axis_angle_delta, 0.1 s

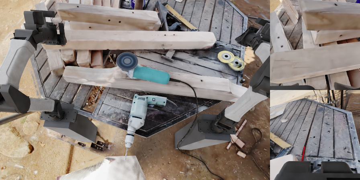R 507 -563 132, 87 7 -48, -8 -95 -29, 0. L 339 442 214, 74 2 -67, 1 -100 -1, 74. Camera -214 6 901, 41 2 -91, 7 -100 1

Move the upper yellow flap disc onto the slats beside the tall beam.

right position: 1.5 -1.8 -3.3; rotation: 0.18 0.74 -0.64 18.6
left position: 0.0 0.0 0.0; rotation: -0.31 0.90 -0.31 0.1
